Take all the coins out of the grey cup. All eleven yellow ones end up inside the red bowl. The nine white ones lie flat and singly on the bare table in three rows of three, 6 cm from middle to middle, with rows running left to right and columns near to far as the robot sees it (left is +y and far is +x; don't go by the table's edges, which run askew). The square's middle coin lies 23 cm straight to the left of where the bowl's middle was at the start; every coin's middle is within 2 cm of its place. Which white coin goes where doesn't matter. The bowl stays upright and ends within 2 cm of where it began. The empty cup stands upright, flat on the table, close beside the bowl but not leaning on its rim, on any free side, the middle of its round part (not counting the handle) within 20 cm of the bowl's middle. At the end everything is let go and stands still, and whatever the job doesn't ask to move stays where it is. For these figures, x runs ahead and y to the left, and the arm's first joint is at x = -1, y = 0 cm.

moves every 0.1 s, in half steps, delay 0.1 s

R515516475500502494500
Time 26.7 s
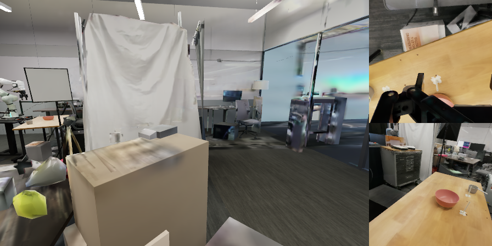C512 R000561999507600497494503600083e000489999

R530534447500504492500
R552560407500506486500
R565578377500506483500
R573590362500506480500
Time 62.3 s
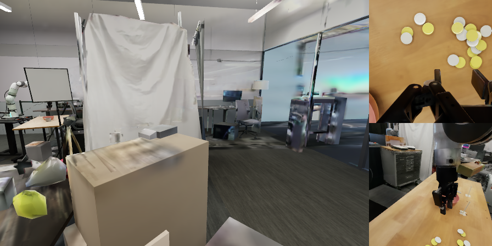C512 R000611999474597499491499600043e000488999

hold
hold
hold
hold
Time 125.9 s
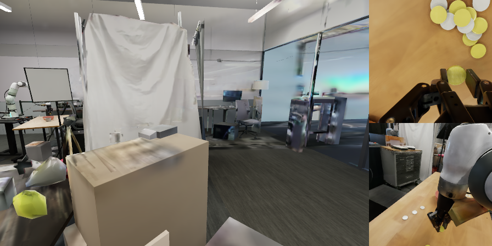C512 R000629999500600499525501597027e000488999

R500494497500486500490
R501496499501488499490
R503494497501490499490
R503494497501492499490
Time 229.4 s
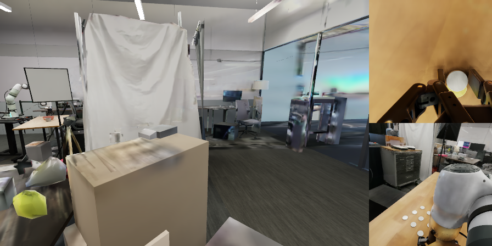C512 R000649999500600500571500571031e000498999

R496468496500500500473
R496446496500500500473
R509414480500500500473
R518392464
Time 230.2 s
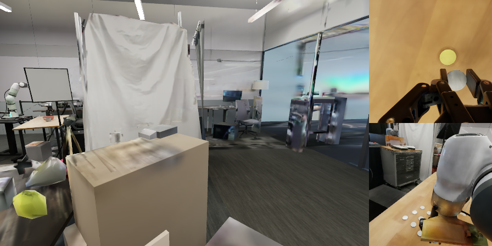C512 R000634999502600500572498569027e000491999

R486482488500494506490
R485490493498494504490
R486490494498494504490
R489488497498494504490
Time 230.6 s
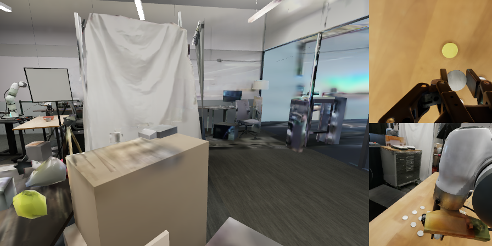C512 R000632999502600500572499569027e000489999

R492488497500494503490
R494488497
R496492498
R497496500
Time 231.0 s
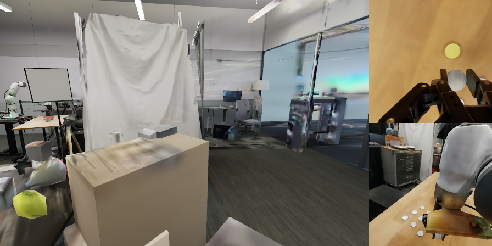C512 R000631999500600500571500571027e000488999

hold
hold
hold
hold
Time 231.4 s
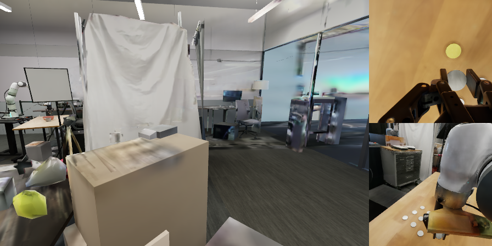C512 R000630999500600500570500571027e000488999

hold
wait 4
R523508475
R547512447
R582522409
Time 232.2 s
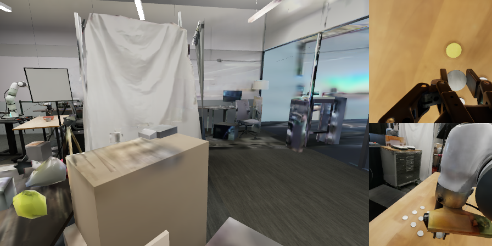C512 R000630999500600500571500571027e000488999

R612530380
R625546370
R628560373
R597582413
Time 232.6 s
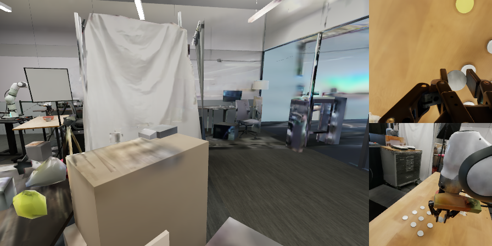C512 R000632999501600500571499571027e000491999

R568600452
R538588491
R525568512
R521544516
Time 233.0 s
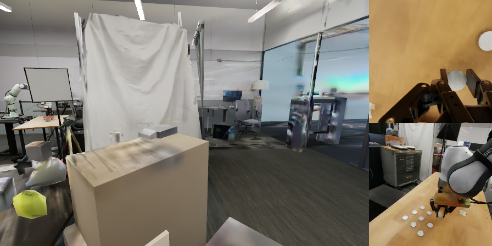C512 R000643999499600499571501571027e000499999

R520528512
R518520508
R518516505
R515516505
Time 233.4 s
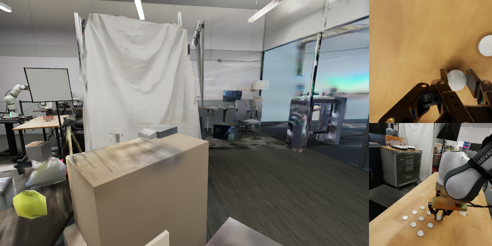C512 R000646999499600499571501571027e000502999

R515516505
R515516505501500499514
R515516505501500499513
R514514503501500499513
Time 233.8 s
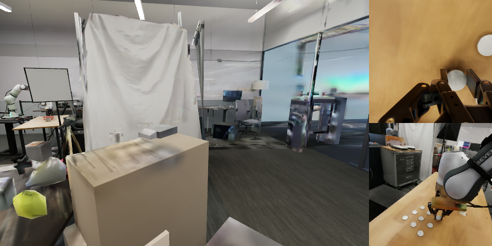C512 R000647999499600499570501571030e000503999

R510510502501500499507
R503472503
R498434504
R464420543
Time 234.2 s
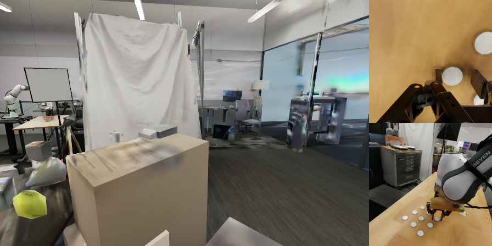C512 R000648999500600500571500571040e000504999

R423414579
R383434612
R357456628497502506500
R350480626496504504506
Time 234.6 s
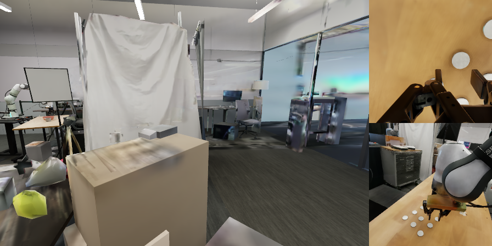C512 R000640999501600502569498572040e000499999

R357496617494506503506
R393524574494506500505
R427546536494506500500
R460542502496506498500
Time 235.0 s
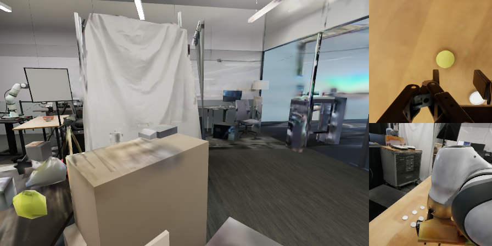C512 R000642999499600502569499572047e000496999

R483536485496506498500
R490522484496506498500
R493514490496504498500
R492508494
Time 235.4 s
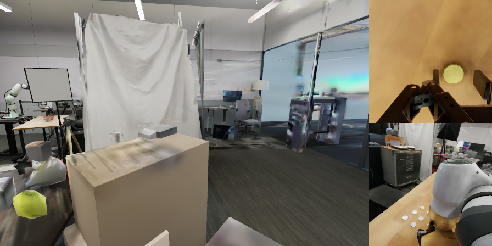C512 R000648999499600501569500572047e000498999

R493506496
R493502498
R493500498
R493498498
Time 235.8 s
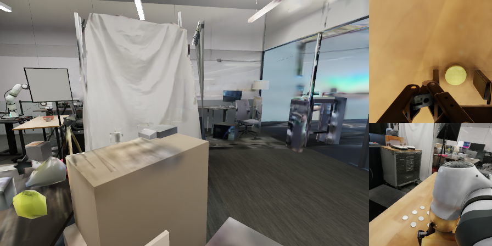C512 R000649999500600501569500572047e000499999

R493496498
R494496497
R494496497
R494496497
R494496497
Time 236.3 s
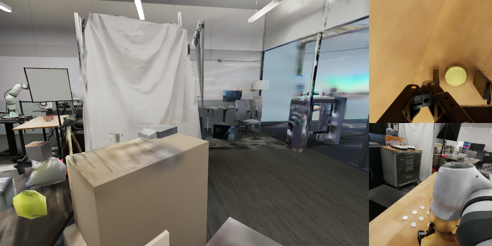C512 R000649999500600500570500571047e000499999

R494496497
R494496497
R496496498
R497494497
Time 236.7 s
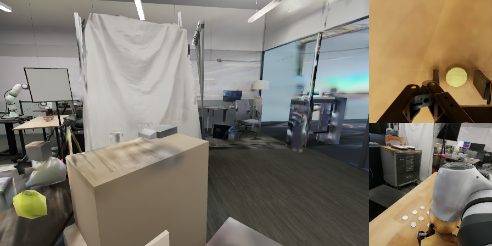C512 R000649999500600500570500571047e000499999

R499494499
R500494497
R500494497
R500496497
hold
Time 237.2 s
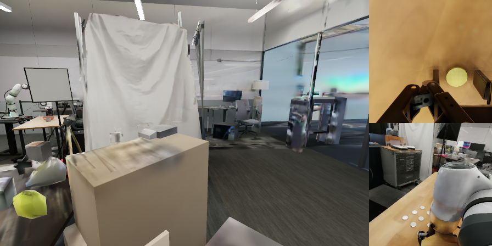C512 R000649999500600500570500571047e000498999

hold
R499498499
hold
R500498500500500500460
R500500500500500500460
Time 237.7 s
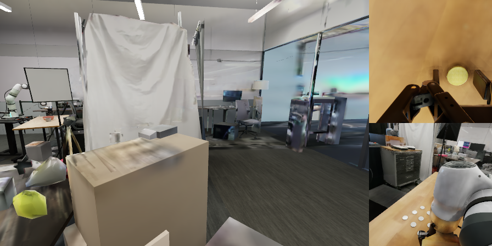C512 R000648999500600500570500571046e000498999

R500500500501500501460
R500500500501500501466
R499476499501500501475
R499454499501500501485
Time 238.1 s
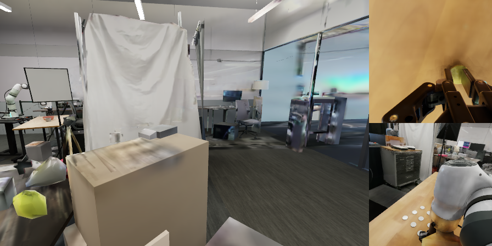C512 R000648999500600500570500571011e000497999

R509420480500500503494
R518392464
R522394454
R518406452
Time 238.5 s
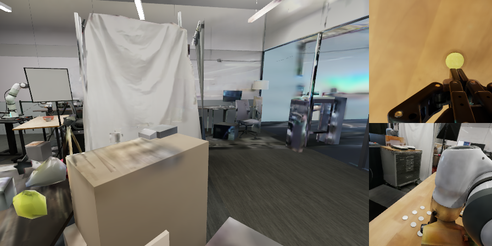C512 R000638999500600500571500570001e000493999

R507442466
R499472482
R495494491
R496502496
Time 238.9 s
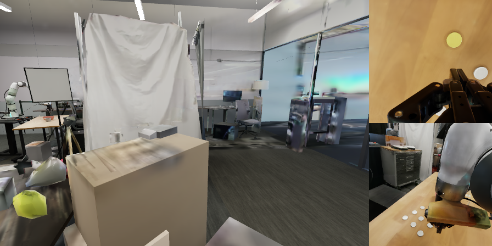C512 R000628999501600500572500569001e000488999

R497502497
hold
hold
hold
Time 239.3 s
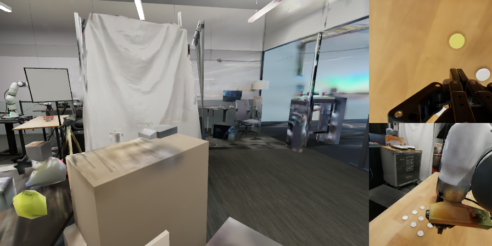C512 R000629999500600500571500570001e000488999

hold
R503498503
R503498506
R503498506
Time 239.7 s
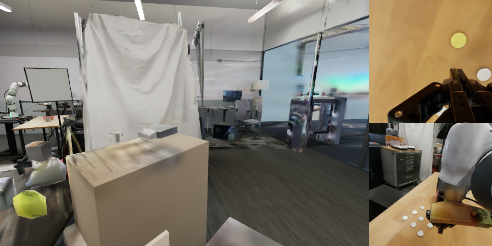C512 R000629999499600500570501571001e000488999

R501500504
R497516511501482499514
R492534521501464499514
R485560534501438499536
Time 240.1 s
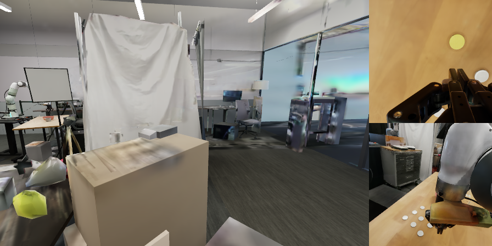C512 R000629999499600500567501574007e000488999

R483584543500418497526
R488602536499426496532
R495608530499440496525
R505588517500464497516
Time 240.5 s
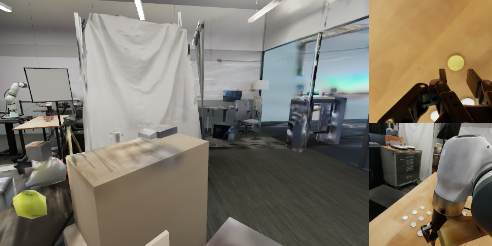C512 R000638999498600500536501593034e000491999

R512566510502480496507
R517544503502492496500
R517532503500496494500
R514526503
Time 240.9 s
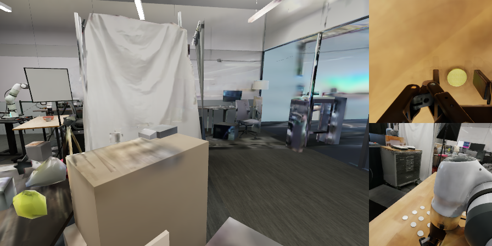C512 R000646999498600500526500597046e000496999

R513524505
R511522503
R511520503
R510518502
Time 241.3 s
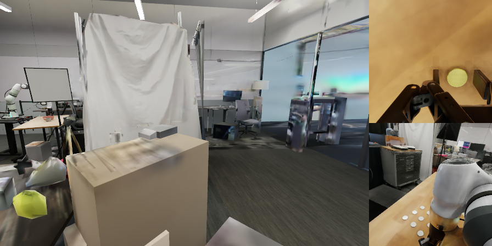C512 R000647999498600500526500597046e000497999

R510518502
R507516502
R504512502
R504506502
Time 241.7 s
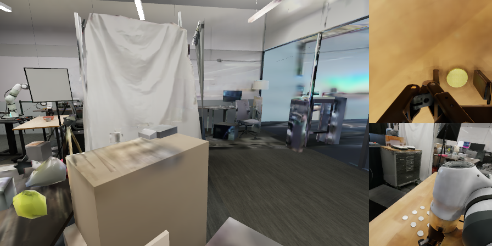C512 R000649999499600500525500597046e000498999

hold
hold
hold
hold
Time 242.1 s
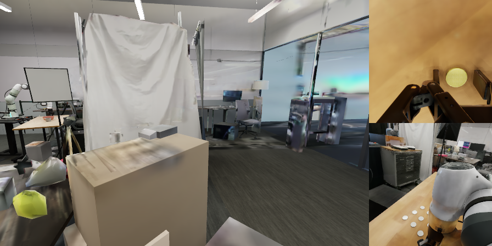C512 R000650999500600500525500597046e000499999

hold
R499494499
R499490499
R499490499500502500460
R499492499500502500460
R499492499500502500460
R494488497500502500466
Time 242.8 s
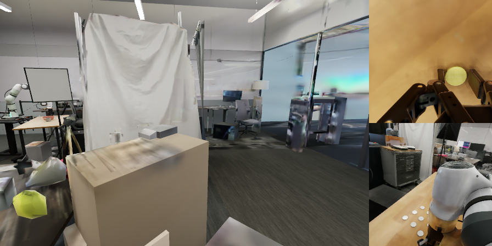C512 R000649999500600500525500597031e000499999

R492462497500502500474
R493438496500502500474
R496404487500502503474
R495376477
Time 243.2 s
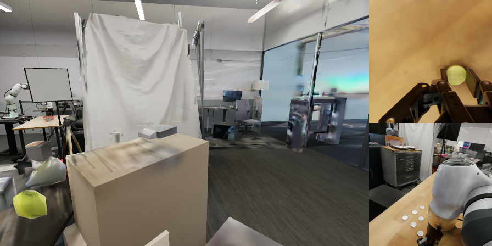C512 R000647999501600501525499597027e000497999

R494376470
R491388467
R484424471
R477456475
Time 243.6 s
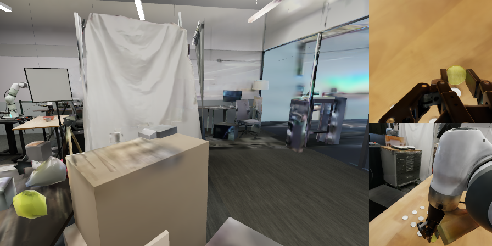C512 R000632999501600501526499597027e000491999

R475478480
R475486482
R479486484
R481484485
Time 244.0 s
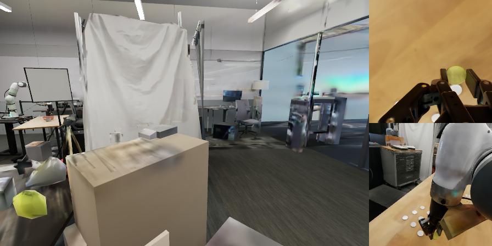C512 R000630999501600500526499597027e000489999

R483484488
R488486490
R492490494
R494496500
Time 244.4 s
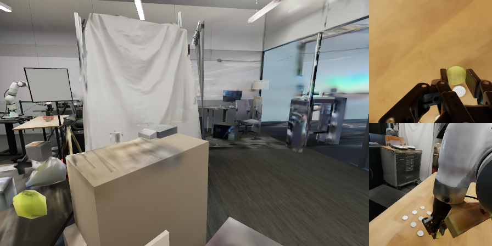C512 R000628999499600500526500597027e000487999

hold
R500504506
R501504504
R504504502
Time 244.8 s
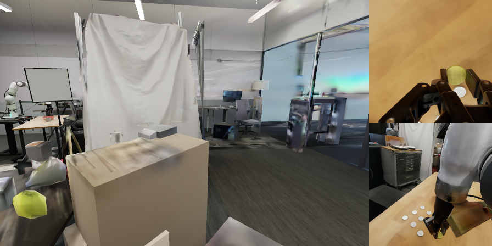C512 R000627999499600500525500597027e000487999

R504504502
R504504502
R504504502
R504504502
R504504502
R519500476
R534498451
R557492412
R575488382
